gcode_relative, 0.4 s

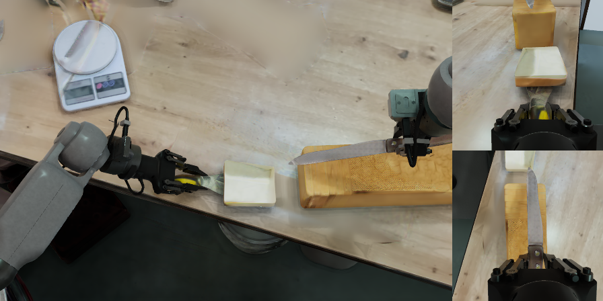R 482 -341 240, 14 0 -99, 99 -2 14, 27. L 496 19 20, -6 -80 -59, -100 7 0, 32. Camera 114 -14 1191, 36 -2 -93, -4 -100 0

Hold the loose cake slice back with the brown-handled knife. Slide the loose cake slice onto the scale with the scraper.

T1 G91 G1 X5.4 Y-13.2 Z8.1 A0.5 B0.0 C-0.2 S0.0
T2 G91 G1 X0.1 Y3.1 Z3.6 A-0.9 B-0.4 C-0.1 S0.0
